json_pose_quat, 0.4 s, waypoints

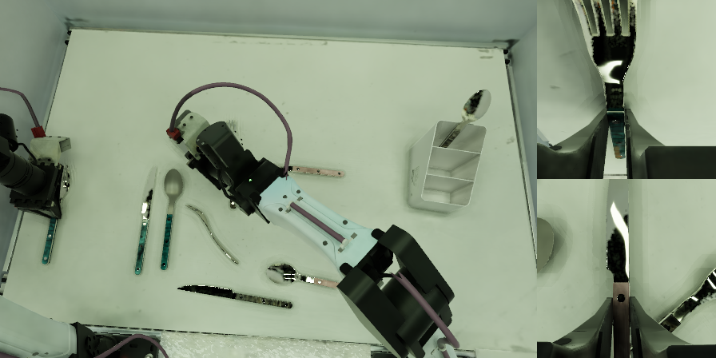R 387 139 42, 43 60 -68, 82 -58 0, 12. L 271 473 16, -7 0 -100, 1 -100 0, 12. Camera 157 -4 749, 28 2 -96, 6 -100 -1
{"right": {"position": [0.387, 0.139, 0.042], "rotation": [0.184, -0.813, -0.422, -0.357], "gripper": 0.012}, "left": {"position": [0.271, 0.473, 0.016], "rotation": [0.002, -0.999, -0.003, 0.036], "gripper": 0.012}}

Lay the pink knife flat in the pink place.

{"right": {"position": [0.390, 0.142, 0.067], "rotation": [0.190, -0.806, -0.417, -0.374], "gripper": 0.000}, "left": {"position": [0.267, 0.472, 0.012], "rotation": [0.003, -0.999, -0.004, 0.040], "gripper": 0.000}}
